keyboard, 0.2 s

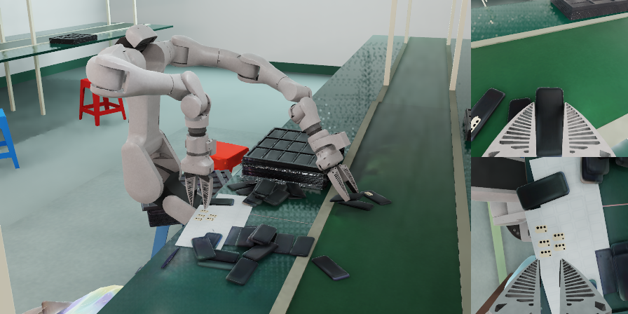R -118 733 1563, 0 100 0, 91 0 -42, 37. L 394 735 1642, 47 78 -42, -66 -1 -75, 51. Camera 799, 0 34 94, 100 0 0

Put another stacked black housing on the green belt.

L> d8 f1 s6 q2 l1 x4
